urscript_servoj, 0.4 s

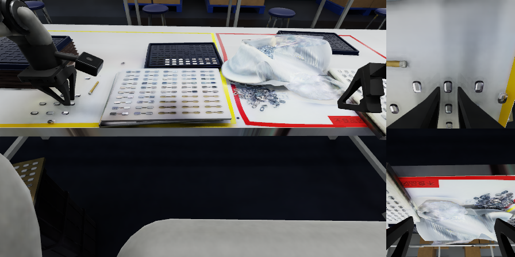R joints 59 91 126 -126 34 -66 -99, 321 -246 107, 56 3 -83, -1 100 3, 89. L joints -75 85 -64 -109 5 15 -81, 434 357 18, 0 -1 -100, -100 -1 0, 19. Torso joints 321. Base. Camera 62 59 302, 70 -1 -71, 0 -100 2
servoj([1.0314, 1.5966, 2.2025, -2.2004, 0.5895, -1.1521, -1.7331]) # right
rq_move(2) # right
servoj([-1.3140, 1.4764, -1.1173, -1.8997, 0.0819, 0.2538, -1.4200]) # left
rq_move(201) # left
set_torso([0.321])
set_base([0.000, 0.000, 0.0000])

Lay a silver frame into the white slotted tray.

servoj([-1.3040, 1.4739, -1.1221, -1.8984, 0.0783, 0.2538, -1.4061]) # left
rq_move(199) # left
